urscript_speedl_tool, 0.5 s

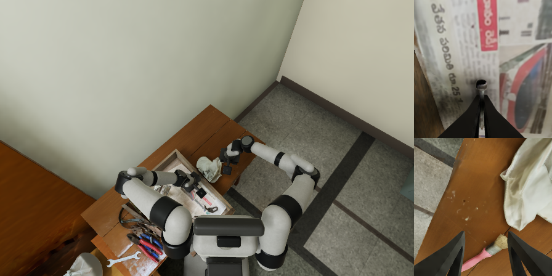R 105 1110 511, 0 100 0, -98 0 21, 43. L -93 1224 416, 10 99 7, -73 13 -67, 4. Camera 1244, -1 86 51, 100 1 0

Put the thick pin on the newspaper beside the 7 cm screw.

speedl(in_tool([0.000, 0.000, 0.000, 0.00, 0.00, 0.00]), a=5) # right
rq_move(130) # right
speedl(in_tool([-0.001, -0.006, 0.000, 0.01, -0.01, 0.03]), a=5) # left
rq_move(201) # left
